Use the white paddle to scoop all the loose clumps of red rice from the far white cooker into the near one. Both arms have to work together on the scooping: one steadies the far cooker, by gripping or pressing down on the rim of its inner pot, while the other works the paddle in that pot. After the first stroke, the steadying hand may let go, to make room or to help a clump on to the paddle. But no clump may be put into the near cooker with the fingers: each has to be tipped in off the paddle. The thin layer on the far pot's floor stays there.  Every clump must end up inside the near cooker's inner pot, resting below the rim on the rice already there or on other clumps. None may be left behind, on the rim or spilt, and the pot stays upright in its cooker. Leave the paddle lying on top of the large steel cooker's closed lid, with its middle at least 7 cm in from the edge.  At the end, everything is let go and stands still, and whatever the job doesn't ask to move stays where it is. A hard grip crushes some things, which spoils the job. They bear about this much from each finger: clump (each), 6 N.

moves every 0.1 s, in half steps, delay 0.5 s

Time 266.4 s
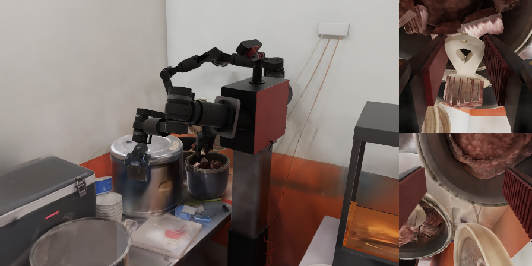C521 R474695765527596498528495596065e523576758 L501708707490579560406512468031e435626625

R501500504 L512504482493502496490
R499500504500502502500 L513506476488504498490
R499500506500504502500 L514506474488504498490
R501502506 L515506477489502496490
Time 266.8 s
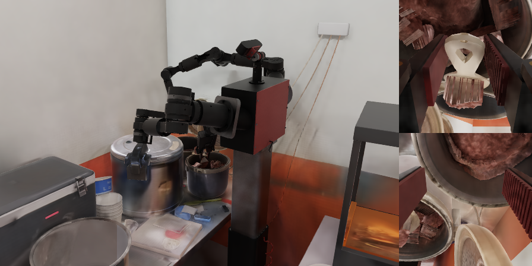C521 R473695766526597497531494595065e523575759 L504709701493583555405511470031e435626625

R501502504502504502500 L513506476489502496490e503512496
L510502484492502498490e503514496
R501500504500504502500 L512506482488502498490
R500500508500506502500 L515510479480506496490
